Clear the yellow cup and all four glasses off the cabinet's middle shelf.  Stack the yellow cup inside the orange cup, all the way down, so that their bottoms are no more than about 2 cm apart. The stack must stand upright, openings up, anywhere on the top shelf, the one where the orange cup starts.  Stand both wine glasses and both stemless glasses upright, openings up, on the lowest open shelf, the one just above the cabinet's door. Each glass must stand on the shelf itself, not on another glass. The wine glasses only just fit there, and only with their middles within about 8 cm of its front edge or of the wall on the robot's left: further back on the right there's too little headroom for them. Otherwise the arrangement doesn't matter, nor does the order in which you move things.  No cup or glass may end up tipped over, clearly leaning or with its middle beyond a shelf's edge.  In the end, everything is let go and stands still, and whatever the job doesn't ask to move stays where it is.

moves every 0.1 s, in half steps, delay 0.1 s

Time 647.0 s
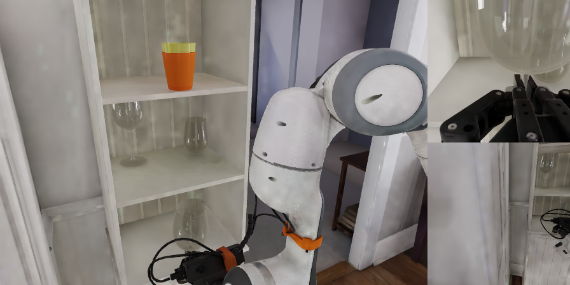C520 R481637412453510588588502547008e554518356

R469508568485498487492
R470508558489496488492
R475508536493494489492
R475508526495492491492
R475506521496492492492
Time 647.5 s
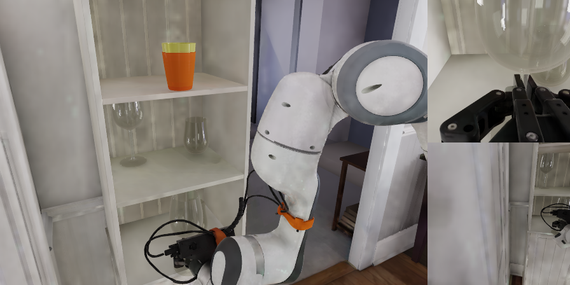C520 R478637421455517588589503545008e557516359

R475506523498492493492
R474506525499492492492
R475506523499492492492
R475504523499494492492
R474504525499494492492
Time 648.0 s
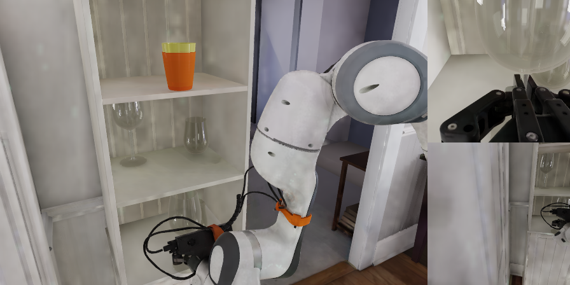C520 R477637423455518587589503545008e558516360

R475504521501494493492
R477504518501494493492
R479504516501492493492
R478504513501492493492
R478504513501492493492
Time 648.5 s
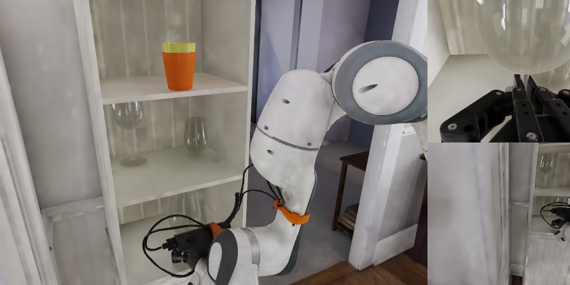C520 R477637424455519587589503545008e558517360

R478504513501494493492
R483504511502494494492
R488504508
R493504502
R496504499
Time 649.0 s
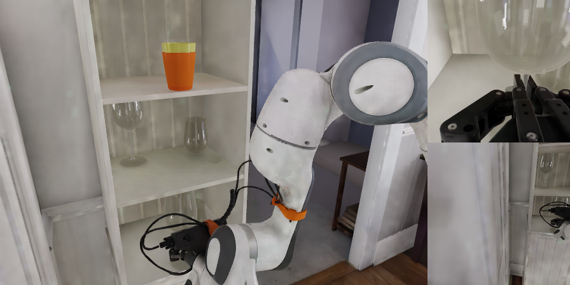C520 R474637426453519586588500548008e558517361

R500504497
R501504496
R501504496
R501504496
R501504496
R501504496
R501504496
R501504496
R501504496
R501502496500500500536
R501502496500500500536
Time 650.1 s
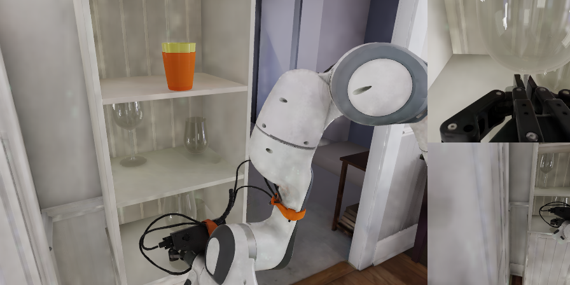C520 R474637426453519586588500548010e557517362

R501498496500500500534
R499484502500500503525
R501470493502502504516
R507466482502502504507
R523458457
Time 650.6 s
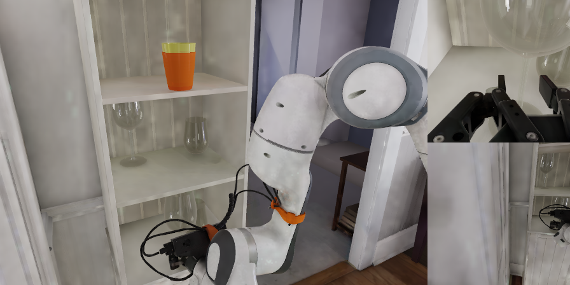C520 R475641424452521585587499549045e556518361

R540450437503504505500
R550442435503506505500
R557402433506510508506
R561366436508514509506
R552374457509512511512
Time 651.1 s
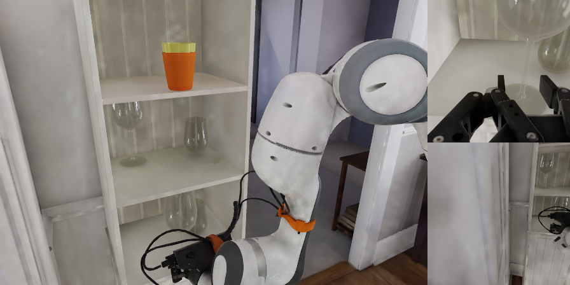C520 R479636411453522586588499548052e561513356

R547348472511514509508
R545330483514518509506
R539358494510518506509
R534344497512518507509
R534334500510518506508
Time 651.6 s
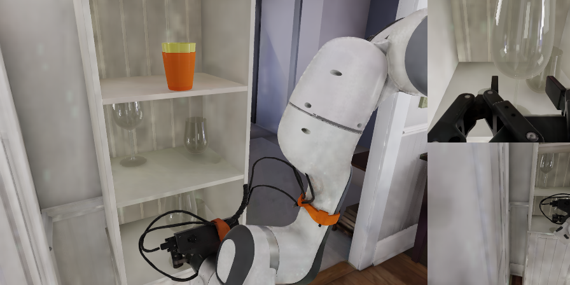C520 R482618408458517589591499542068e571505348

R533318504510522506508
R531354503509518505508
R530350502508518506505
R528350516506522505507
R527338530508528506507
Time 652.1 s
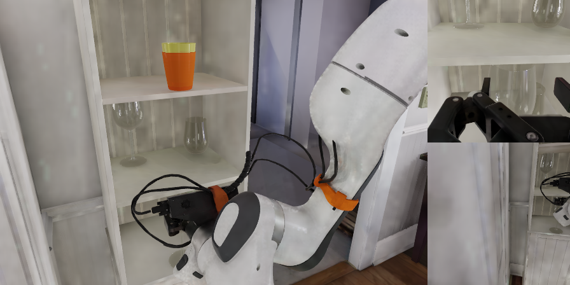C520 R483595409467510594594498533076e583499342

R517340564508536506511
R514350592508544506505
R511394611505544504500
R507434616502542501500
R503466612500538503500
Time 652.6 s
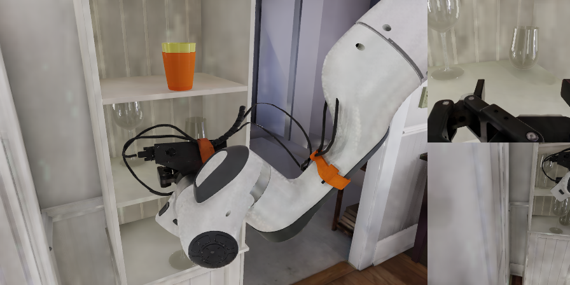C520 R483572423486505599599499514088e587498342

R502486585499530502500
R499492582499530502500
R499488585499532502500
R498484592500536503500
R500482578500530503500
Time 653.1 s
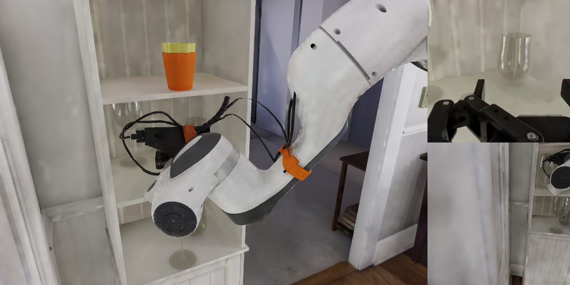C520 R481572440502505600600498498088e577502349

R499484572499528504500
R503484565499526504500
R505482559499526504500
R506480552499524502500
R507480545499522502500
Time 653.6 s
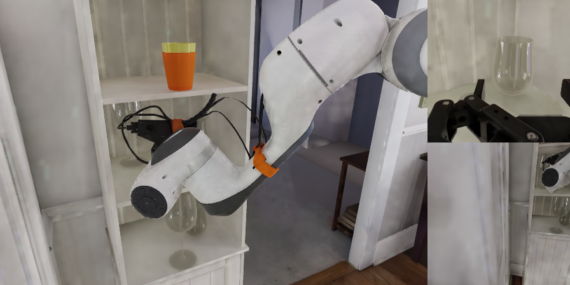C520 R480573450512505599599499488088e570507354

R508480538497518503500
R511480525499516504500
R513478522499514504500
R515478520499514504500
R516478521499514504500
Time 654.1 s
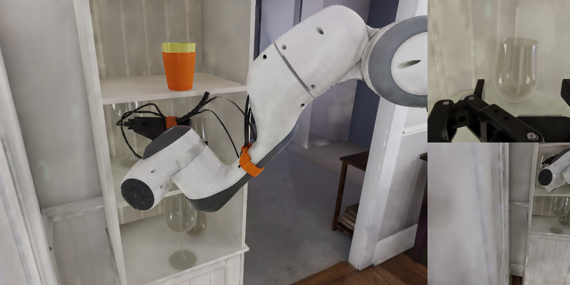C520 R478573455516505599599499484088e565510357

R518478523500516503500
R516478521499516502500
R516480516497514503500
R515480510497512503500
R518478507499510504500
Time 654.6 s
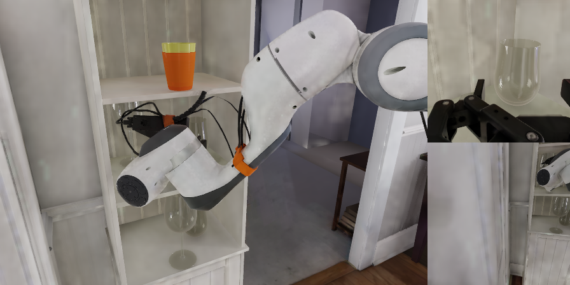C520 R478573458519505598598498481088e564511358

R519476503499510504500
R522476502499510504500
R522476502499510504500
R517480501500508503500
R513484500
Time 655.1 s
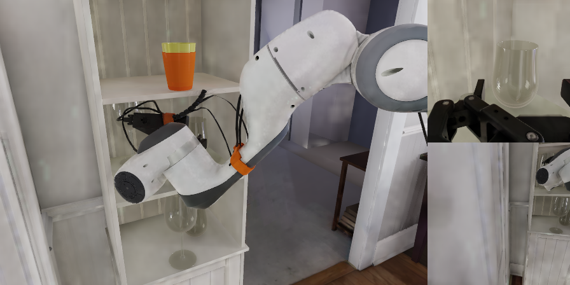C520 R479572458522505597597500477088e563512358

R508490499
R505494497
R504496498
R503498497
hold
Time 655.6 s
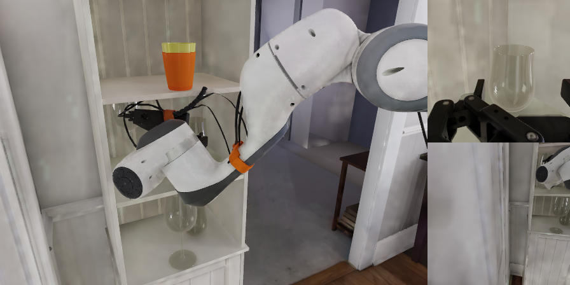C520 R480570459524505597597500476088e564511358

hold
hold
hold
hold
hold
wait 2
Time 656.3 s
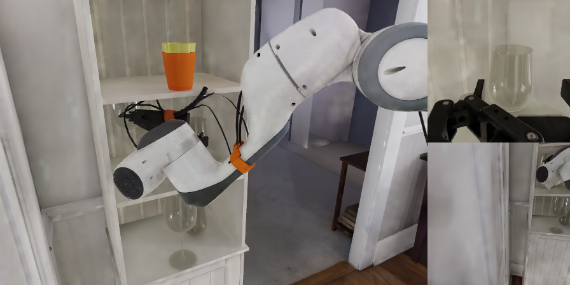C520 R480570458524505597597500476088e564511358

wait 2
R501500511
R502500523
R509500552
R513500578
R506500573
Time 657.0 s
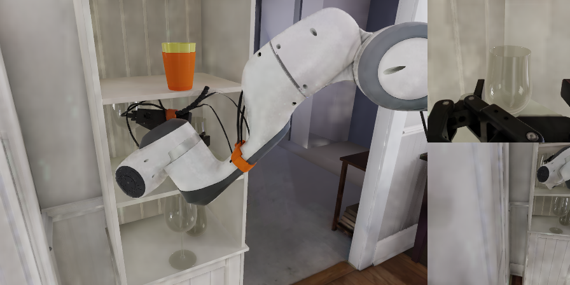C520 R483571462525505597597500475088e565511359

R501498579
R494498576500494500500
R486498567501494498500
R486500564501494498500
R482502558503494497500
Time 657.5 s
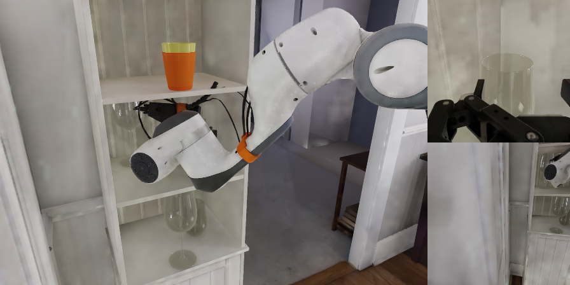C520 R487570473526507596597500474088e566511362

R481504554503494497500
R480506551503494497500
R480506546501494498500
R480506543
R481506541
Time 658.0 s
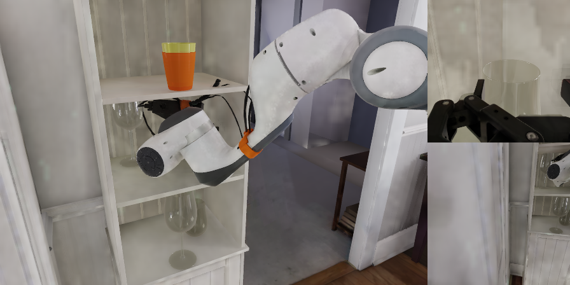C520 R488570478525507597597501475088e566512364

R481506541503496497500
R481506541503496497500
R479506537503496497500
R479508532503496497500
R478506526503494497500
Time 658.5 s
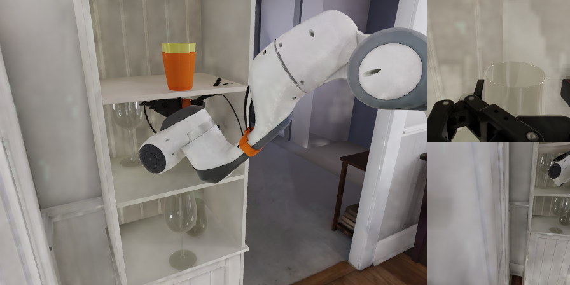C520 R489569481525507597597500475088e566512365

R477506525503494497500
R478506523503494497500
R478506523503496497500
R480506520
R486506514
